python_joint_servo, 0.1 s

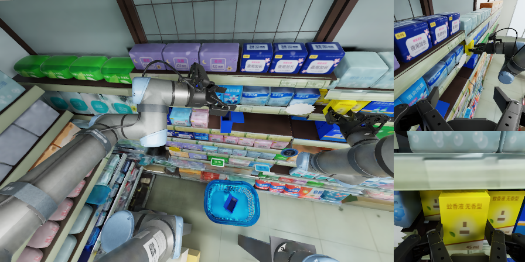R joints -98 -122 -128 59 98 -3, 614 -495 207, 98 -1 -20, -1 -100 1, 63. L joints -84 -77 -126 -31 30 49, 461 -9 382, 39 -83 -41, -91 -42 0, 87. Camera 68 1 765, 53 18 -83, 19 -98 -10
right.servo_j([-1.717, -2.136, -2.240, 1.028, 1.710, -0.048])
right.gripper.move(0.063)
left.servo_j([-1.464, -1.347, -2.201, -0.533, 0.532, 0.854])
left.gripper.move(0.087)

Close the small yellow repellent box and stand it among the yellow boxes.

right.servo_j([-1.714, -2.142, -2.231, 1.023, 1.708, -0.047])
right.gripper.move(0.023)
left.gripper.move(0.088)
